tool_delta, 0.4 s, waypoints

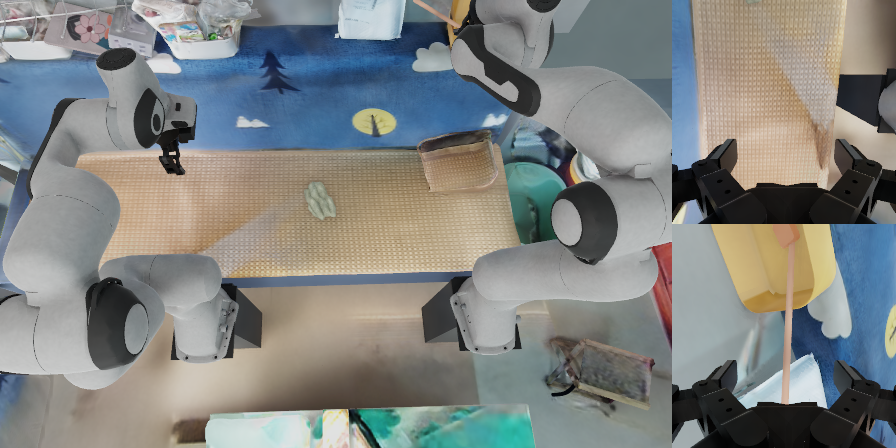R 309 756 847, -13 73 67, -28 62 -73, 85. L -387 912 538, 2 100 -2, 6 -3 -100, 85. Camera 1360, 0 93 36, 100 0 0

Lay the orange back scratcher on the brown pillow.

R499506533518491510460
